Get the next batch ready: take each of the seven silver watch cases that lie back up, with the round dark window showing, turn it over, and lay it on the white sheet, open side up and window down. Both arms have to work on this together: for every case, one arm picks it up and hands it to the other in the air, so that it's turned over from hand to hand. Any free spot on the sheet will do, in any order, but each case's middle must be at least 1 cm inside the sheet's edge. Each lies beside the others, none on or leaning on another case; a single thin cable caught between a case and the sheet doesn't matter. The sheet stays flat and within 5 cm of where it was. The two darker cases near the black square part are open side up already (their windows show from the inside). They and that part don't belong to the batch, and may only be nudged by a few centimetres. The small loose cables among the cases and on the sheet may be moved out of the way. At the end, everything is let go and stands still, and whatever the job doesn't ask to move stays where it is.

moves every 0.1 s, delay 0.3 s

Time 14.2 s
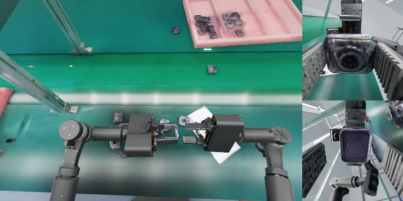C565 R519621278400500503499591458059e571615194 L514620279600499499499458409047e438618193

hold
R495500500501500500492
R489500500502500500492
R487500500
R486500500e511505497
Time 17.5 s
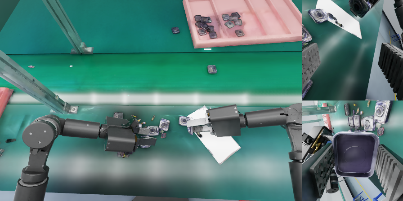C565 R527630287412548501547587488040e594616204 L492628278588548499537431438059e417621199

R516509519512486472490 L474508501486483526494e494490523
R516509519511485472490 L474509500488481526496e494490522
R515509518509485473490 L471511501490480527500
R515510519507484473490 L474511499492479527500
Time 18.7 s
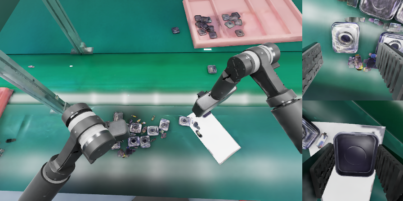C565 R547649308500600500584500554040e596585238 L457646278501600501597498524054e414614215

Re498504497 Le493499503
Re498504497
R499501499
hold
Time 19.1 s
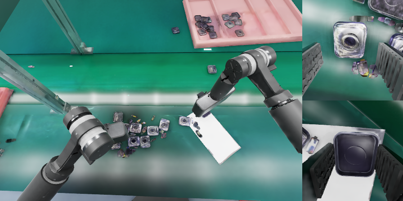C565 R549652310501600500584499554040e595585238 L456650277501600500597499524054e411615214

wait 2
R500504499 L499505502500501500500
R501508498 L499511504500503500500
R501510498 L499513503
R501510498 L499513502
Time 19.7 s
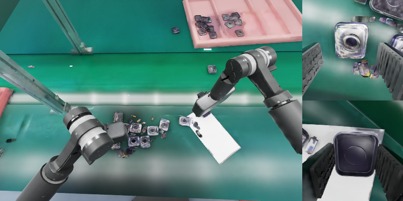C565 R548652309500600500584499554040e595585238 L456651278501600500597499524054e410615214

R501508498 L499511501
R501506499 L499508499
R500504500 L500505499
R500503500 L500503500e493499503
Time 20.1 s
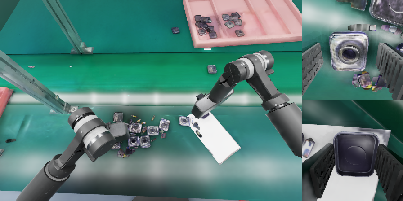C565 R548655309500600501584500554040e595587237 L456655279502600501598498522054e409615214

R500501500500500500514 L500501500500501500471e493498503
R500500500500500500508 L498501500501501501471
L500500500501500500485
L500500500500500500485
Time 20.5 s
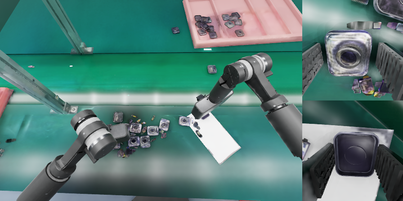C565 R548657309500600500584500554044e595587236 L456658279501600500598499522047e408615213

L500500500500500500485
hold
hold
hold
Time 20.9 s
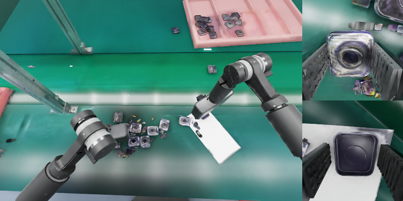C565 R548657309500600500584500554049e595587236 L456657279501600501598499521040e407615214

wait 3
R499492499 L500492500
R499483498 L501485500
R495476493500507510500 L513476501500506494490
R491472488500513519500 L524469501501511488490
R493477487498515523500 L526473502503515482490
R493484485496517526500 L528479502504519477490
R493486484493517527500 L526482501505518477490
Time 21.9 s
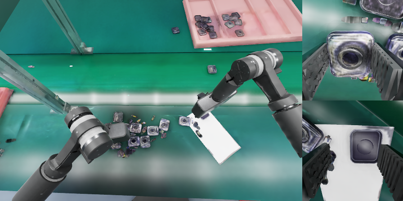C565 R545648306490599501587508549049e598590234 L459650278507600500599493515040e407614215

R493487482492517527500 L526483501507518477490
R492487482490516527504 L527485501509517477490
R491488481488514527500 L527486501510516477490
R489488482487513527506 L528487499511516477490
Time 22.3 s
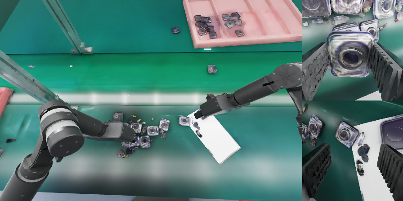C565 R540640300452588501585546525049e604602224 L472640279540592500591461486040e405614214

R488488482486512527504e477520468 L527487500512515477490
R488487481484511528506e473516470 L528488500514513477490
R486486481483510528505 L528488500515511477490e509509482
R486487482483507527505 L528489499516510477490e513509482
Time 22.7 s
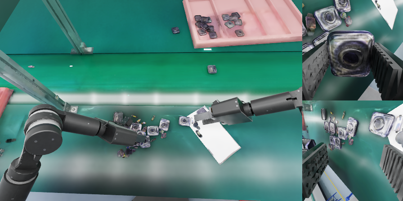C565 R536633293422562501562578500055e601613211 L485633279569572500564438456040e402617209

R485488482482505528500 L531488500516509476490
R483488482483503524500 L529489499517507477490
R480486480485502522500 L530488500518506476490
R481490485492501513500 L528490500516504479490
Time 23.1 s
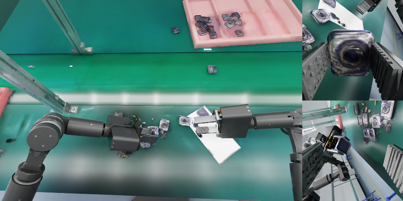C565 R530626286403525502524593473063e590618200 L497627279590543500531435430040e404620202

R483495490497500504500e496503488 L526490501514502481490
R488497495e505503493 L519493500511501486490e507499501
R492501497 L513495501506500491490e499499503
R496501499 L504500500503500496490
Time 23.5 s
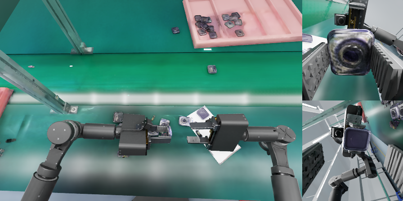C565 R522621279400500502499591458063e581619194 L509622279599511499504451413040e411622198

hold
hold
hold
hold
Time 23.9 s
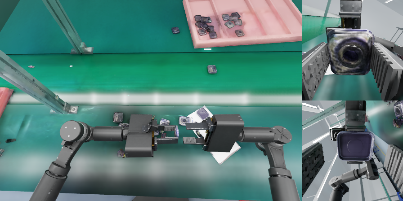C565 R520621278400500502499591458063e581619193 L514620279600499499498458409040e413622198

R494500501501500500495
R489499501503500500495
R486499500
R486500500e503501499
R488499500e507502499
R492501499
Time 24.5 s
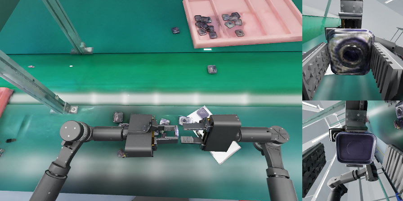C565 R517621279400500502499591460060e580619192 L514620279600499499498458409040e413622198

R496501499500500499472
R499500500500500500472
R500500500500500500485
R500500500500500500486
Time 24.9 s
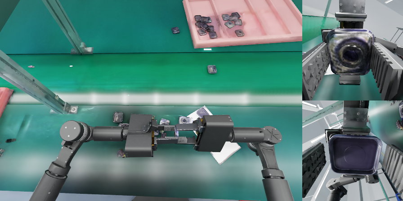C565 R513621278400500502499591460054e581619192 L514620279600499499498458409040e413622198

R500500500500500500486
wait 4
L500500499500500500514
L500500500500500500512
L500500500500500500505
hold
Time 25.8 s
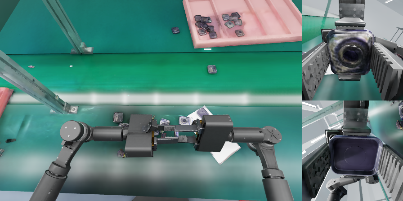C565 R512621278400500502499591460047e581619192 L514620279600499499499458409043e413622198

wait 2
R508501502 L493501501
R517502503 L486503502
R525507507507500490490 L484507504502500510500
R530512511513499480490 L485511506504501519500e470495515
